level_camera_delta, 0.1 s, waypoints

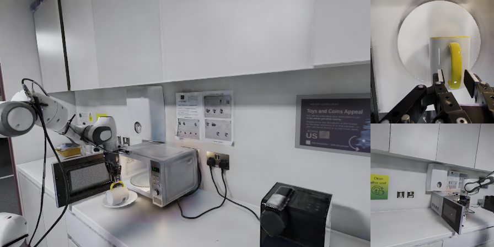R -391 439 1086, 4 100 5, 74 1 -68, 34. Camera 580, 0 14 99, 100 4 0

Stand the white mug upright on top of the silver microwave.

R507517500502498503500
